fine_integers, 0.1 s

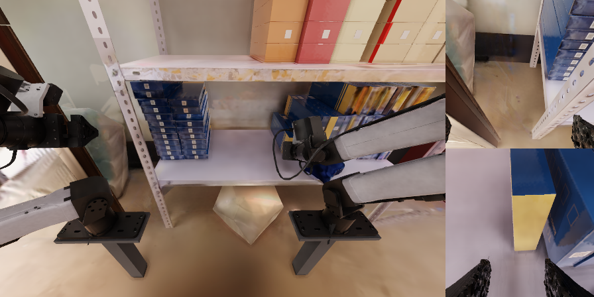R 274 -281 63, 83 -11 -55, -12 -99 1, 43. L 107 356 236, 85 0 -52, 2 -100 3, 94. Camera -236 -4 426, 82 -1 -57, -1 -100 0
27398,-28148,6311,27073,-1538,14501,4331,10744,35592,23609,27242,479,15277,9400

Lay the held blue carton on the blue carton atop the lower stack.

28113,-28544,7328,26313,-3248,14362,4360,10745,35600,23611,27239,482,15283,9400
